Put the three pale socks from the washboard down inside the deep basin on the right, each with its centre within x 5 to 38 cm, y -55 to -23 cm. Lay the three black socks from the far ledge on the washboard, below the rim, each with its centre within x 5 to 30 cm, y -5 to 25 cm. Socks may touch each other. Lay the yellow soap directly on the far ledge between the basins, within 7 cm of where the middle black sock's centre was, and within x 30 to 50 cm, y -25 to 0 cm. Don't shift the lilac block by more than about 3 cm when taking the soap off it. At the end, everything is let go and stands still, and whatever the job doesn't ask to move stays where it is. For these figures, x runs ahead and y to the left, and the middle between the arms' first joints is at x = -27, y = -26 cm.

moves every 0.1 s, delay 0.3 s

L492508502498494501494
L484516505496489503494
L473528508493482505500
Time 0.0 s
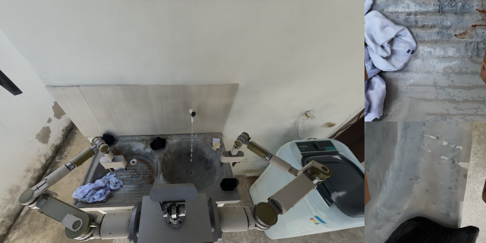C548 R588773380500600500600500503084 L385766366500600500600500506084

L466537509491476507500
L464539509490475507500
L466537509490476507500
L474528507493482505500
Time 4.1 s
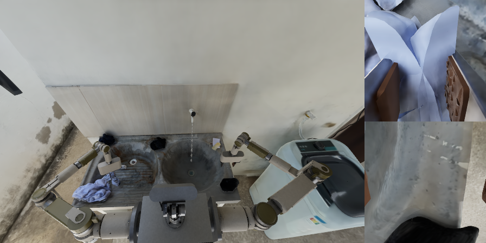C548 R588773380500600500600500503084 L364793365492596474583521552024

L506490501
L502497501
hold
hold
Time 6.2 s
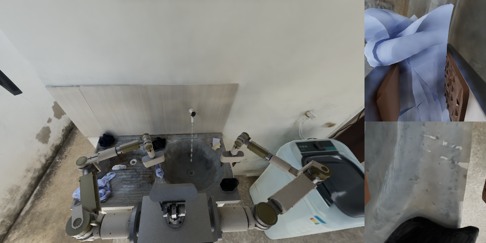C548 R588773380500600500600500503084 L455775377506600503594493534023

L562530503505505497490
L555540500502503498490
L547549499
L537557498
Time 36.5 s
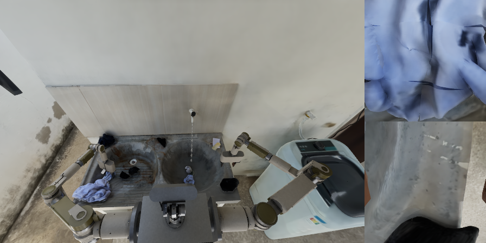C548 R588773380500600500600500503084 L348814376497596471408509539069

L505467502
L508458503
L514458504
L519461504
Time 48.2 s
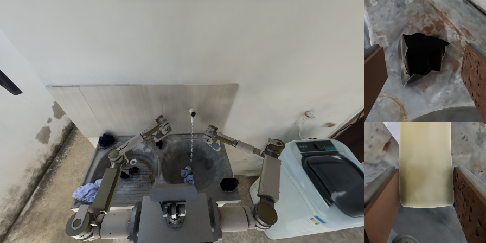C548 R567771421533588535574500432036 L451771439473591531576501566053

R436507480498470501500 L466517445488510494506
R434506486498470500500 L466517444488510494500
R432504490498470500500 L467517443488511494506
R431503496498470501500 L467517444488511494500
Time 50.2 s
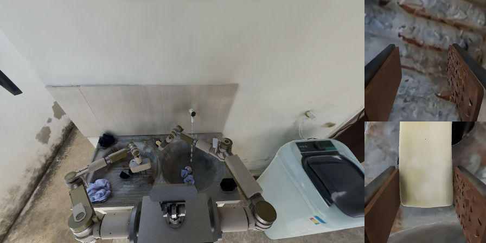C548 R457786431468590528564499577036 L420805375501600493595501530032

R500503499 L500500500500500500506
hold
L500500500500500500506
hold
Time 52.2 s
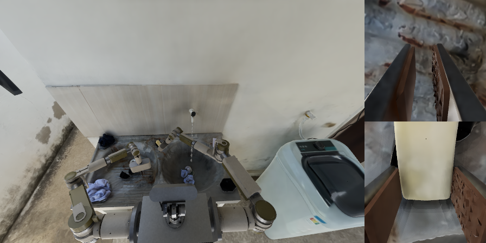C548 R456791432468590528564499577036 L420805375501600493595501530011

L500500500500500500506
hold
L500500500500500501506
hold
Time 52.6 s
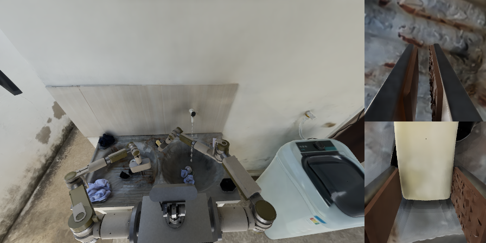C548 R456791432468590528564499577036 L420805375501600493595501530006

L501500500500500500506
hold
L500500500500500500506
hold
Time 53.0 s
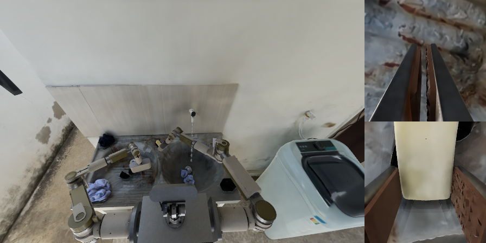C548 R456791432468590528564499577036 L420805375501600492595502530002

hold
hold
R502488499 L500489502501499500540
R504477497 L500477504502498501540
R520470491 L503463513503496501540
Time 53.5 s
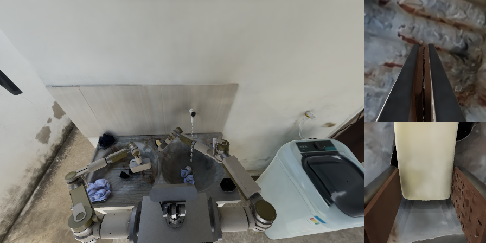C548 R456791432468590528564499577036 L420805375501600493595502530000

R534469483 L505453520504495501540
R549480480 L512455533505494502530
R555492476 L519462542506494502510
R556497476 L525473549506495501500
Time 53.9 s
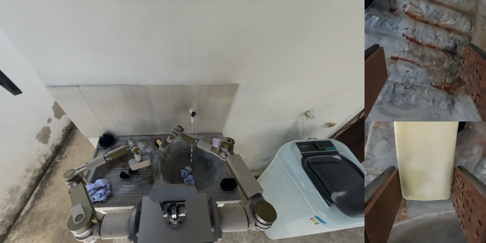C548 R460783428467591527563500577036 L421793379499600496594502534064

R552498477 L526481552505495501500
R539499484 L527485553504495502500
R528499489 L528485553505495502500
R513499495 L528485553505494501500
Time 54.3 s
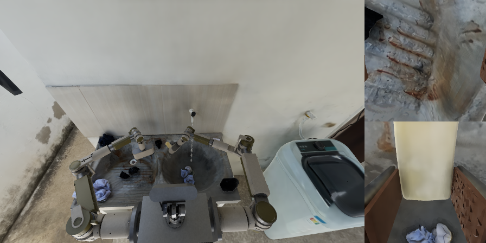C548 R482779418467591527563500577036 L428779397497600503590502543084

R504500499 L528486553504495501500
L527487549504495502500
L526487546504495502500
L520490534503497501500
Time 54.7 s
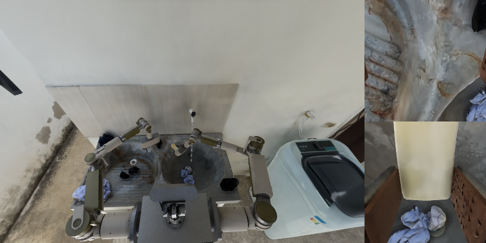C548 R492778414468591527563500577036 L437773421493599509586501550084

L515494523502498500500
L507497511
L503499502
hold
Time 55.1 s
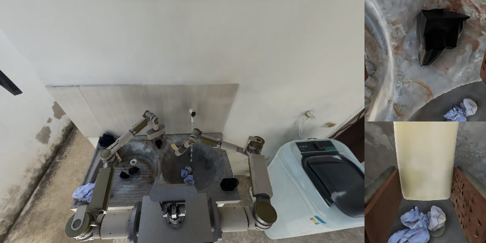C548 R492778414468591527563500577036 L445769438491599513583500556084

hold
L500511504501502501500
L500522507501504501500
L501533508500505500500
L501539511501506500500
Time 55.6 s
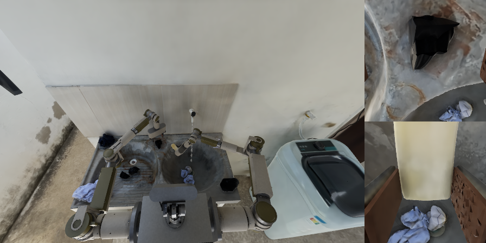C548 R492778414468591527563500577036 L447769440490598514583500556084

L501532507501505501500
L501523503
L501519502
L500517500
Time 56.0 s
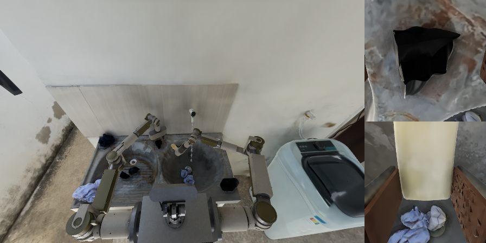C548 R492778414468591527563500577036 L447782444491598517587500549084

L500515500
L500515500
L500510499500501500495
L500504499500501500495
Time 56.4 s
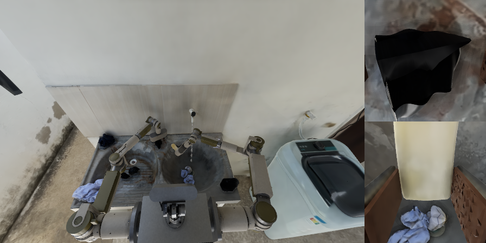C548 R492778414468591527563500577036 L447789445491598517588500548084

L500501500500500500492
L500500500500500500492
L500500500500500500492
L500500500500500500492
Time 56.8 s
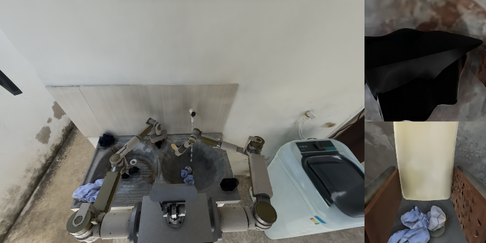C548 R492778414468591527563500577036 L447793445491598517588500548078

L500500500500500500492
L500500500500500500492
L500500500500500500492
L500500500500500500492
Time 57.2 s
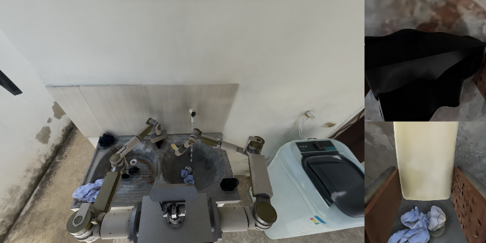C548 R492778414468591527563500577036 L447793445491598517588500548067

L500500500500500500492
L500500500500500500492
L500500500500500500495
L500500500500500500495
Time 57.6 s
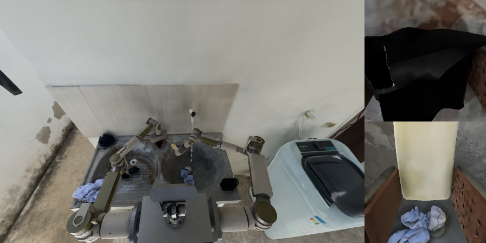C548 R492778414468591527563500577036 L447793445491598517588500548060

L500487499500500500506
L499474499
L496460494
L492452487
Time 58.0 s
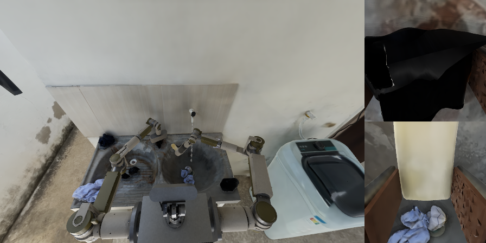C548 R492778414468591527563500577036 L447792445491598517588500547060

L490461486
L491474487
L495488493
L498496499
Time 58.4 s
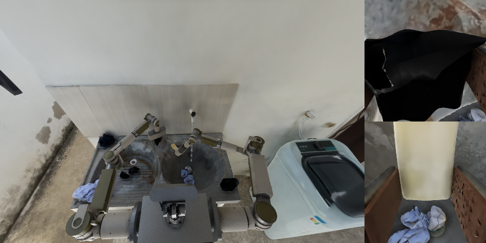C548 R492778414468591527563500577036 L445776441490598517588500547059

L499499500
hold
hold
hold
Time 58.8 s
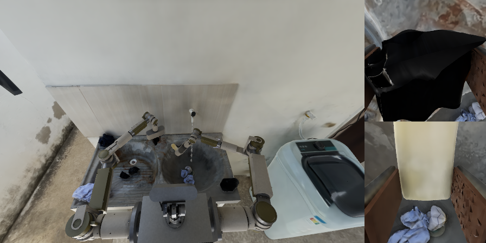C548 R492778414468591527563500577036 L443771438490598517588501547059

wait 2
R491501504 L496504489498501499500
R482502509 L491508478497502499500
R477503510499500499500 L482513463495503498500
R476504510 L478517451494504498500
R475504510 L474520446494505498500
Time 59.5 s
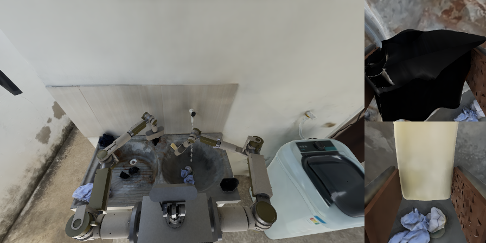C548 R490778416468591527564499577036 L442772435491598516589500546059

R476504510499500499500 L474520444493505498500
R476503510 L473520444493504498500
R476503510 L474520444493505498500
R476504510 L474521445493505498500
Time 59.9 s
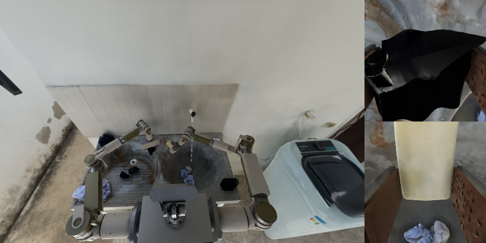C548 R480780421469591527564499577036 L435779414495600508592501540059

R475504510499499499500 L475522446493505498500
R476504510 L480523458494504498500
R476504510 L485523470495502498500
R479508508499500500500 L490522480
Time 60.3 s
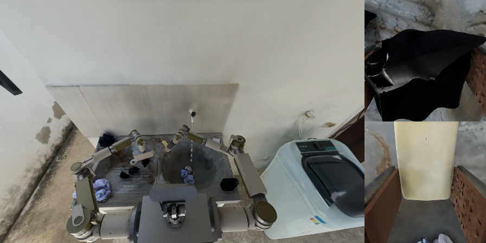C548 R470781425470592526564499577036 L425788390499600498594502533059

R481511507 L493521486
R487511505 L495522489
R491511503 L496523490
R494512502 L496522493
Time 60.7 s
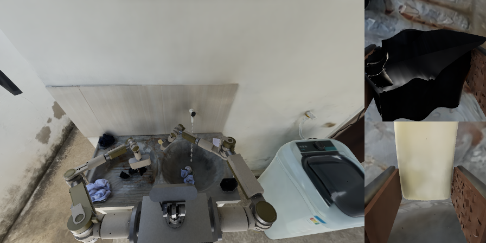C548 R461784429470592525564500577036 L421797378502600492595501530058

R495513502 L497521494
R496513502 L498512496
R496513501 L499503498
R498507500
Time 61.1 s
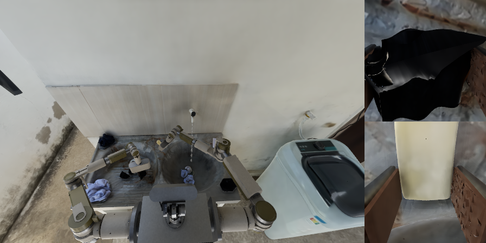C548 R458789431470592525564500577036 L419806375502600492595501530058

R499502500
hold
hold
hold
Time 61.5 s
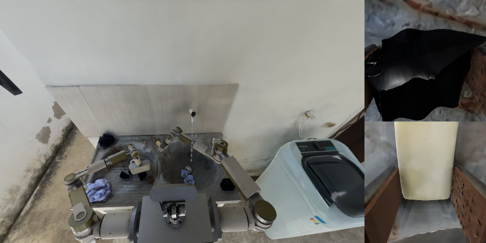C548 R457792431470592524564500577036 L419808374502600492595501530058

hold
R500501500 L500505500
L500509500
R500501499500500499518 L500506500500500500522
R500500500500500499518 L500501500500500500522
R500500500500500500506 L500499500500500500507
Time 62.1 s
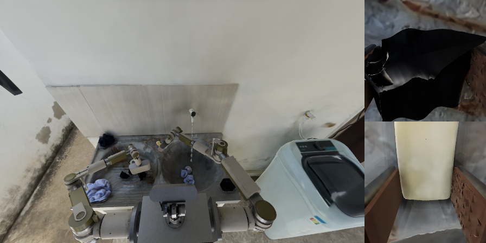C548 R457793431470592525564500577036 L419809374502600492595501530058

hold
R500499500 L500487500
R500498500 L499475500
R505487496 L497458501
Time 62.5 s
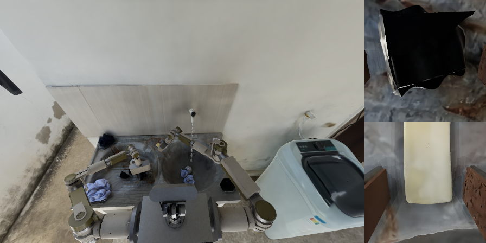C548 R456793431471592525564500577054 L419810374502600492595501530080

R509476492 L496446501
R522465485 L496443502
R532459477 L496444502
R541463475 L497458501
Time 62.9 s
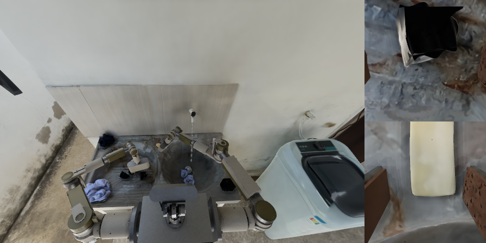C548 R457790429471593524563500577054 L418797374501600492595501530080

R543468473 L498471501
R535477480 L499485501
R524483486 L500495501
R512492493
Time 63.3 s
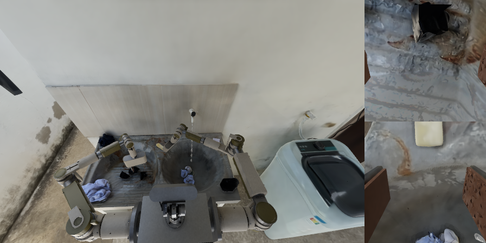C548 R471775419471593524563500577054 L416778374501600492595501530080

R504498499
hold
hold
hold
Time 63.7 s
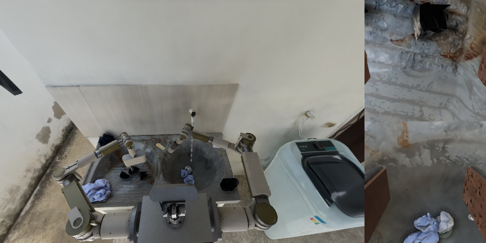C548 R479769414471592524563500578054 L416775374501600493595501530080

hold
hold
hold
hold
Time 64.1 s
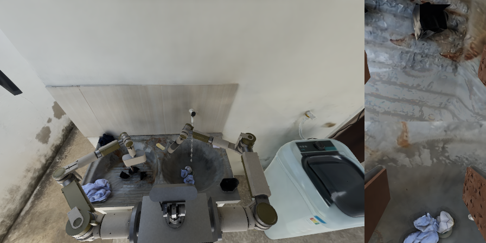C548 R479769414471592524563500578054 L416775374501600493595501530080

hold
hold
hold
hold
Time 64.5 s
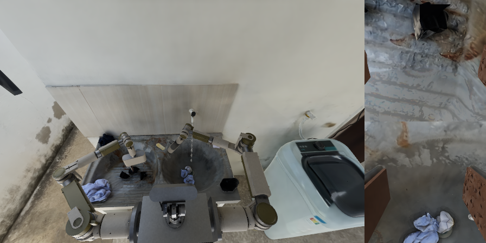C548 R479769414471592524563500578054 L416775374501600493595501530080

hold
hold
hold
hold
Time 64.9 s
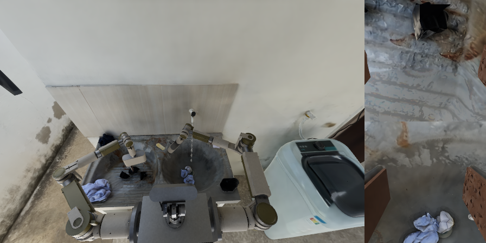C548 R479769414471592524563500577054 L416775374501600492595501530080

done
